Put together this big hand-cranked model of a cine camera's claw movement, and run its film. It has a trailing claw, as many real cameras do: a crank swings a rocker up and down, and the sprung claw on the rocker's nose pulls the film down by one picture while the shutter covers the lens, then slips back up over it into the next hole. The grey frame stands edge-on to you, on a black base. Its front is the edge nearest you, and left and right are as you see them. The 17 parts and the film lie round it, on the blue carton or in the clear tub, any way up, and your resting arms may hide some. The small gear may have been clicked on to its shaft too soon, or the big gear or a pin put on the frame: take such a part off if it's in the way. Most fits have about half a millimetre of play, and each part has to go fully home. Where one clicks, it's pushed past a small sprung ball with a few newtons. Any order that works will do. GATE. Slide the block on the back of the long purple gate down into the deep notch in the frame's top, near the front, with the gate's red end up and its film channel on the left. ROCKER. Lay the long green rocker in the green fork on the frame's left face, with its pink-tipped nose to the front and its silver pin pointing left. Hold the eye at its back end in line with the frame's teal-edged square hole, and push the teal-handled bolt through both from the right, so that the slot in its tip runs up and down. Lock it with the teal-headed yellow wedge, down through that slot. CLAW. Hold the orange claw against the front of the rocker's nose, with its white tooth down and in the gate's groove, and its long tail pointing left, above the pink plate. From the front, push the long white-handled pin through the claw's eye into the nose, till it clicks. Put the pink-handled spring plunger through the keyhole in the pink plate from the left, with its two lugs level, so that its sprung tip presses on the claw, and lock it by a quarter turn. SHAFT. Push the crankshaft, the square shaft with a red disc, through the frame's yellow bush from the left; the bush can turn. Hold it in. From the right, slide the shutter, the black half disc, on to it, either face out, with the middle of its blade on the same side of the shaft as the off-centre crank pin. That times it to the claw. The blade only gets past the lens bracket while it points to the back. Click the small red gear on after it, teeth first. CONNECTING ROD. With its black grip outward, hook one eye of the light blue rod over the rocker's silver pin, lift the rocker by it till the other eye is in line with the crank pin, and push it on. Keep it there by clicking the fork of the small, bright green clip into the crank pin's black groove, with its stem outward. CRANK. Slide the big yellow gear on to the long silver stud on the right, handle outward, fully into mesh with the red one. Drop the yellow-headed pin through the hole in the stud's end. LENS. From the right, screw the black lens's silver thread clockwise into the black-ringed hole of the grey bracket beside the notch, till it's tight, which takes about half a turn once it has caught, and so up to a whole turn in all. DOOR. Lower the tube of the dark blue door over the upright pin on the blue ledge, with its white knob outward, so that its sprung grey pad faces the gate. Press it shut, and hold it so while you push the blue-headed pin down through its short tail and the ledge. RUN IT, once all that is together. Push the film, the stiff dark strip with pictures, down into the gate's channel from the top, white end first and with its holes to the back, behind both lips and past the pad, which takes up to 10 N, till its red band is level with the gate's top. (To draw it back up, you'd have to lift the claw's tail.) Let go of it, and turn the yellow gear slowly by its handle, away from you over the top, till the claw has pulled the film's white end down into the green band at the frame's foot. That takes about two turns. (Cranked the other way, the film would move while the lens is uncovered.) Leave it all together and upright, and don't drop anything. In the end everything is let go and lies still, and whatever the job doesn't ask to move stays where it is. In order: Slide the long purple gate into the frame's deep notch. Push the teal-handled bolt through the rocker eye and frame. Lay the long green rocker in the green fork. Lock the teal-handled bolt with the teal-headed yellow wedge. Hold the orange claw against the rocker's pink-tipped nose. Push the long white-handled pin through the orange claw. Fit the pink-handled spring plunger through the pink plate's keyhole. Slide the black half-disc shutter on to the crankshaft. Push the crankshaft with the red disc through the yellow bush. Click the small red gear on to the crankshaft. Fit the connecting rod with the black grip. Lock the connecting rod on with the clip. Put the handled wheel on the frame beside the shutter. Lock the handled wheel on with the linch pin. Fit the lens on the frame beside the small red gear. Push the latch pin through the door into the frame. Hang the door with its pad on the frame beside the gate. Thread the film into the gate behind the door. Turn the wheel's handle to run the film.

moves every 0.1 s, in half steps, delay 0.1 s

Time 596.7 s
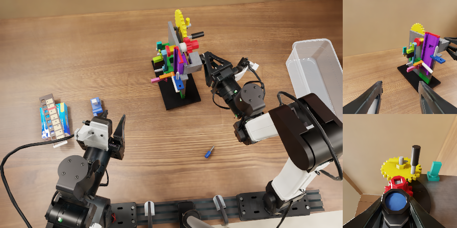C569 R522673363448492585496600507028 L464660312526514595596499474044

R496498498
R496498498
R496498498
R496498498
R496498498
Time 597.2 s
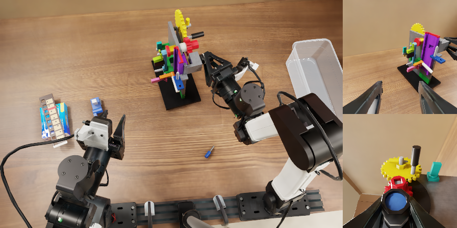C569 R522673363448492585497600508028 L464660312526514595596499474044

R496498498
R496498498
hold
R494502498486498495490
R490504497472498491490
